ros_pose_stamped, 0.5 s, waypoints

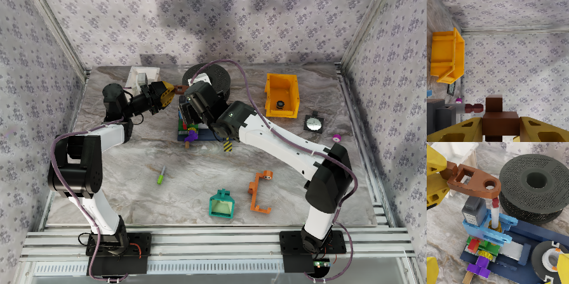R 363 40 258, 75 28 -60, 36 -93 2, 79. L 440 139 231, 50 -87 -2, 0 -3 100, 21. Camera -161 -6 947, 49 1 -87, -1 -100 -1
right_pose: {position: {x: 0.3633, y: 0.0401, z: 0.2581}, orientation: {x: -0.879, y: -0.171, z: -0.439, w: 0.074}}
right_gripper: {position: 0.0790}
left_pose: {position: {x: 0.4395, y: 0.1387, z: 0.2314}, orientation: {x: 0.692, y: 0.179, z: 0.186, w: 0.674}}
left_gripper: {position: 0.0213}

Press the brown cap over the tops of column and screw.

right_gripper: {position: 0.0796}
left_pose: {position: {x: 0.4399, y: 0.1373, z: 0.2284}, orientation: {x: 0.689, y: 0.189, z: 0.187, w: 0.674}}
left_gripper: {position: 0.0091}
